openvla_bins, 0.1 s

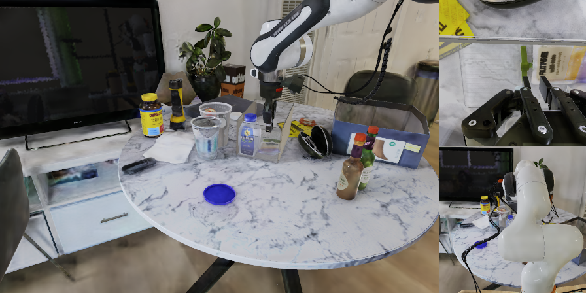R 176 -68 978, 4 90 44, -34 43 -83, 21. Camera 460, 1 -89 -46

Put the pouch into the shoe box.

128 129 128 128 128 128 62
